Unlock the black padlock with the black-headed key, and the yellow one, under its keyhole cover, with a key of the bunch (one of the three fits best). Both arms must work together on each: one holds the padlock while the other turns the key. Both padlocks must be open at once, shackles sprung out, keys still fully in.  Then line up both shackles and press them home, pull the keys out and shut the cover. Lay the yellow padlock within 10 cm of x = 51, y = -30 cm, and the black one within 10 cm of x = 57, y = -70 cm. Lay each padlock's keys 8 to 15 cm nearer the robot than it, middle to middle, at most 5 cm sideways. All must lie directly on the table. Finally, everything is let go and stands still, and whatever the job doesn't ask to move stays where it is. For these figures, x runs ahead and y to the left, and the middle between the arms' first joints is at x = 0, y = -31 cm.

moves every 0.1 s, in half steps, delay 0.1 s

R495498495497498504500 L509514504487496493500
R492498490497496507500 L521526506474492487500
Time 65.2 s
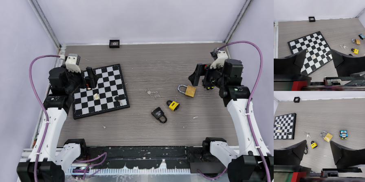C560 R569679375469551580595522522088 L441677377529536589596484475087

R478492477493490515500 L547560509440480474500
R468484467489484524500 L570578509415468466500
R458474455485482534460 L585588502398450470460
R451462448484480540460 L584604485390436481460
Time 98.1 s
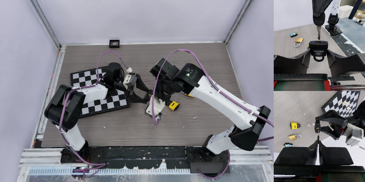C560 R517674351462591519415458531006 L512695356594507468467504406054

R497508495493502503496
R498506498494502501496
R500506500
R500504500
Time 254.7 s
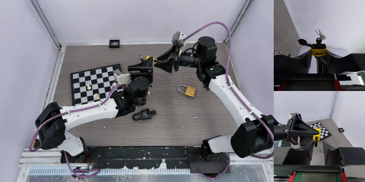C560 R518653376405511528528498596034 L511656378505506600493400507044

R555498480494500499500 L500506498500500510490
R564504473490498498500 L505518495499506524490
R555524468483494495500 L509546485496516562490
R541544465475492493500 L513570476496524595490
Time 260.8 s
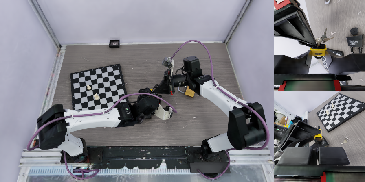C560 R516688360404528502516547587000 L511692359542552575487585449044

R500518492492498499500
R501514492492498499500 L498496502
R501510492494498499500 L498492502
R501508492 L497492504
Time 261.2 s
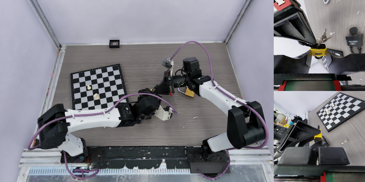C560 R516689359404527502515548586000 L511693359541553574485584448044

R501508492 L499490504
R501506492 L499490504
R507506493 L497490504503496496490
R512506492 L495490505504496499490
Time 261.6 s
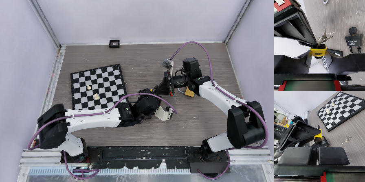C560 R516690359404527501515549586000 L511693358541554574485584448044

R518506491494500499500 L493492507504496499490
R524506492 L490492508504494499490
R528504491 L490490508504494499490
R530504491 L490490508504494499490
R532504492 L488490512506492499490
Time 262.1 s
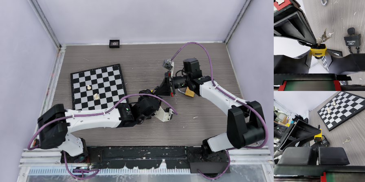C560 R517690358404527499513550586000 L512694357543554573484583447044

R534502494 L485488513506490499490
R540502493 L487486514506490499490
R540502493 L490486512507492497490
R532500492 L494486511505494497490
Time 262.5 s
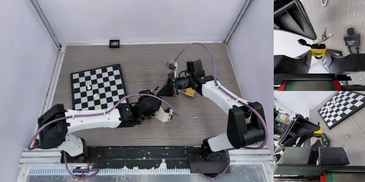C560 R522692356404528499515554583000 L511693359541552575486585449044

R525488499508500501500 L502496500
R524480503513498505500 L505504493496506501490
R524476504515498505500 L506508491494506501490
R523472506515498505500 L506508489493508503490
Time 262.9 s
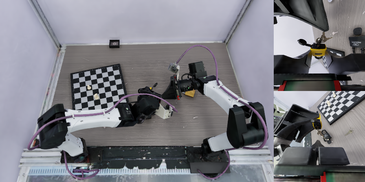C560 R525694355405530498516556581000 L511691360540549577489586451044

R519470510517498507500 L504508489493508503490
R516466513517500507500 L504510491493508503490
R511464516519500508500 L504510491493506503490
R507462518519500508500 L502510490495506503490
